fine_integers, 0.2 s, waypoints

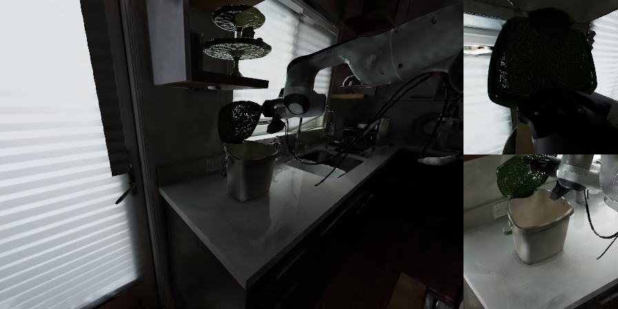R 787 -4 391, 94 33 -11, -33 94 -1, 0. Camera 137 550 434, 76 -58 -29, -60 -80 3
78697,-368,39081,-2872,16653,2445,19

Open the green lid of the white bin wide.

79284,-346,39131,-2726,16665,2449,1
